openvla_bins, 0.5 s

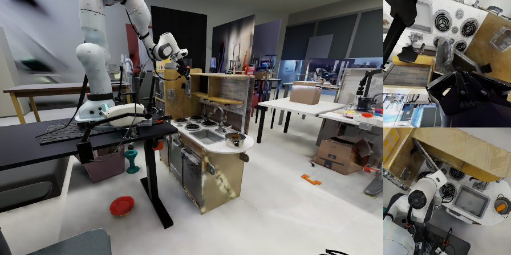R -31 -383 1306, 41 66 63, -68 -24 69, 1. Camera 480, 0 -94 -34

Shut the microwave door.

185 127 141 134 162 132 0
